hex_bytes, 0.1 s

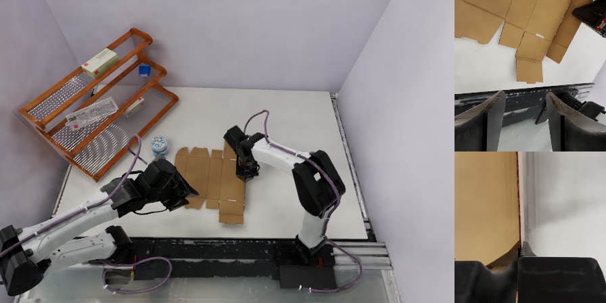R 110 933 452, 5 97 22, 100 -4 -6, 2. L -81 826 333, 48 76 44, 68 -64 37, 44. Camera 969, 4 85 52, 100 -5 0

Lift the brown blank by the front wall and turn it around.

83D7F48108487FE71AFFF81280D80A8217F88117D9
